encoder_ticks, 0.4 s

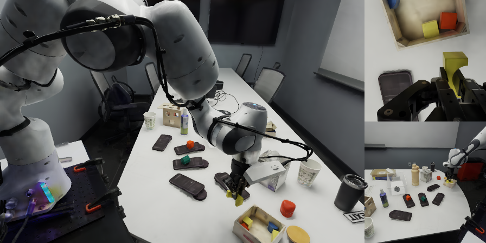R joints -55 51 28 -104 -39 145 -85, 555 -293 117, 0 0 -100, -99 15 0, 15. Camera 83 -608 653, 52 74 -43, 83 -56 3
1419,2623,2365,870,1606,3693,1075,15

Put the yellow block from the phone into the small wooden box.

1375,2697,2385,1003,1612,3627,852,0
